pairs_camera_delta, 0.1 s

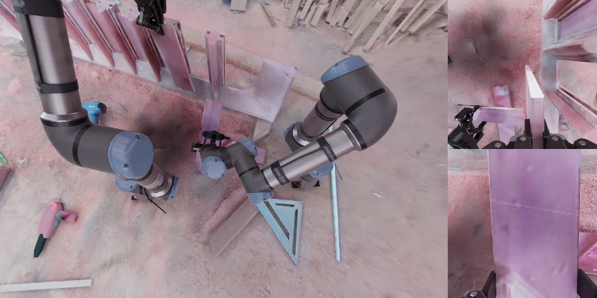R -80 -18 998, -16 -26 95, 97 16 21, 79. L -188 -357 639, 4 26 97, 35 -91 23, 12. Camera 1112, -1 -33 -94

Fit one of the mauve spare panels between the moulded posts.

R: position x=-20 y=-20 z=-67 rotation rx=+19.2 ry=-1.5 rz=-21.6 grip=-40 | L: position x=+0 y=+0 z=+0 grip=-12
